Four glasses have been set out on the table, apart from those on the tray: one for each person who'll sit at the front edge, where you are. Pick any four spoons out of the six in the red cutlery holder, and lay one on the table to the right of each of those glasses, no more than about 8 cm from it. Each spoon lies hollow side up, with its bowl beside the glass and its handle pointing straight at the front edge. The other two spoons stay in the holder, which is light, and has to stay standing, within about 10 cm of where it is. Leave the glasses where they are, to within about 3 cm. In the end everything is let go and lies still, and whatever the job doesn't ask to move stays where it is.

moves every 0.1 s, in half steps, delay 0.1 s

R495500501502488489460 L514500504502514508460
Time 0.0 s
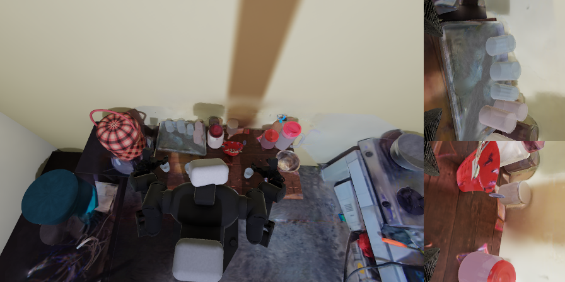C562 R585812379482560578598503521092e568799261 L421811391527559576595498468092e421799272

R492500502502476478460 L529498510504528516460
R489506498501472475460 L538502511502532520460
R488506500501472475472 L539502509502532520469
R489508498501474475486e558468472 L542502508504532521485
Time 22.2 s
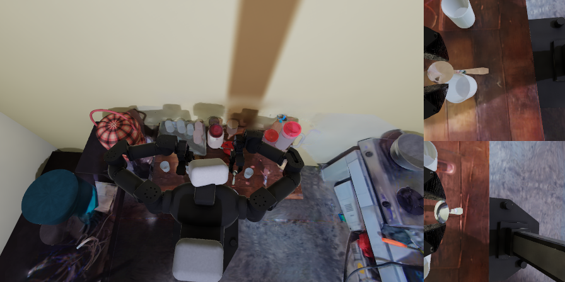C562 R543812353500590457400499500030e608742335 L470807364509600497401509512030e383739342

R476524458479500499500 L434516477477492507500
R481530473484498500500e477496523 L434518475479492508500
R488538488487498499500e474492529 L435518473477492507500
R498536499490500497500 L435516473477492507500
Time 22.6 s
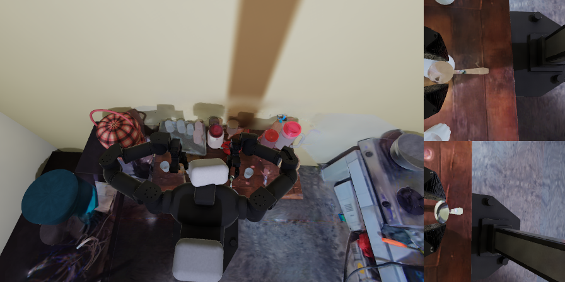C562 R539819346500583444400499499030e604745339 L455810357504597478400505506030e378738336

R498536511 L438526475477492507500
R498536522502500501500 L441534474474492508500
R498532527e475488522 L444534476476492509500
R497530536507500500500e474482524 L469546505488494505500
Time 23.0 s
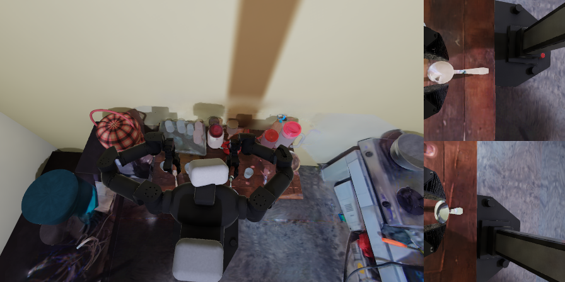C562 R539825349499583444400499500030e600746342 L444815352500593464400501501030e376740333

R504532549514498496500 L491558532
R503522534511500497500 L501544526
R499524530512500500500 L501538533503500499500
R498534538516500500500 L502544548507500500500
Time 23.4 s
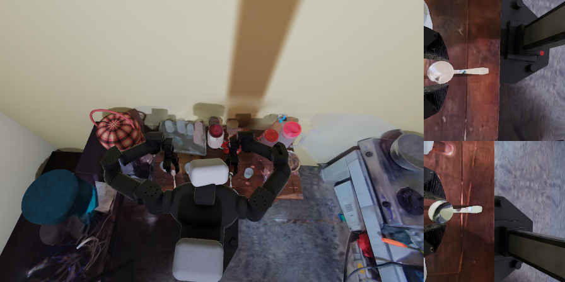C562 R539831356500587450400500500030e596745345 L441824357500592461400500499030e379743336

R497526528512500500500e490498508 L501534538
R499528525513500505500e500502500 L503538534504500500500
R504536533517498510500 L502550543509500501500
R506528522511502509500 L501540533506500501500
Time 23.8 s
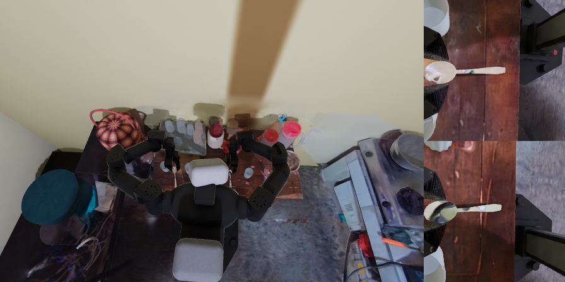C562 R539839363497592462400496499029e596746345 L441834366500594467400499499030e383746340

R503528518510502511500 L504540525506500506500
R502532520512502514500 L505548526507500509500
R505532515511502513500 L507546520505502508500
R502518508506502506500 L506528510
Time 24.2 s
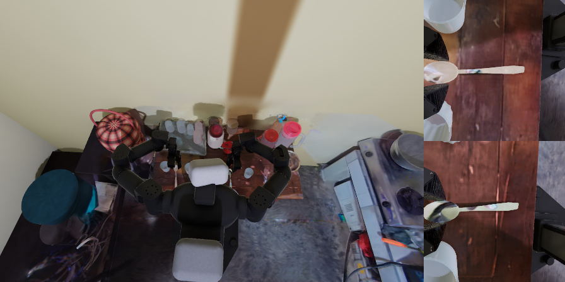C562 R540846367488594469401487499028e598749342 L441842372495596471400494500030e387749343

R499514506504502505506 L503524506502500504500
R498514508507500509500 L500528507504500505500
R500500500500500500506 L500500500500500500500
R500500500500500500500 L500500500500500500500
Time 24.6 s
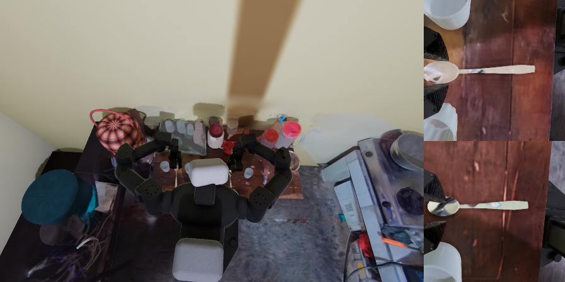C562 R540848368486595472401485500024e600750341 L442845372493596473400492500030e388751345

R495502504502498504506 L497504505
L502506501
R499500502500500500506 L503502499
hold
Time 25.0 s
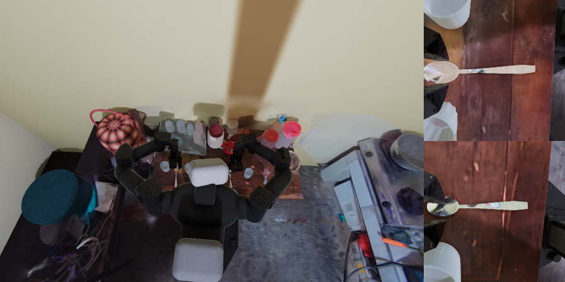C562 R539848368485595472401484499021e600750341 L441845373492596473400492500030e388751344

R499500502500500500506
hold
R498498499500500500506
hold
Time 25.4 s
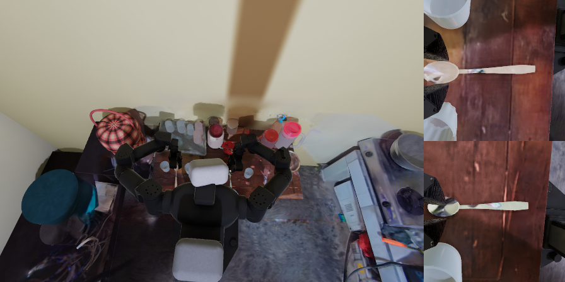C562 R540848368485595472401484499017e600750341 L441846373492596473400492500030e388751344

R498500499500500500506
hold
R500500500500500500506
hold
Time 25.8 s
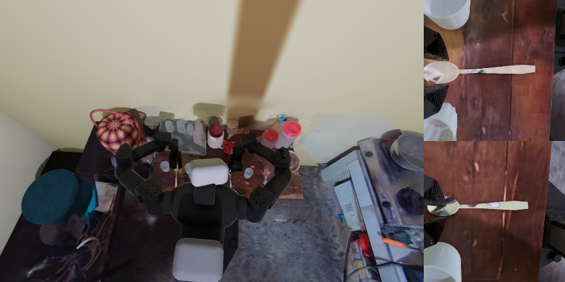C562 R539848368485595472401484499014e600750341 L441846373493596473400492500030e388751344

R500500500500500500506
hold
R500500500500500500506
hold
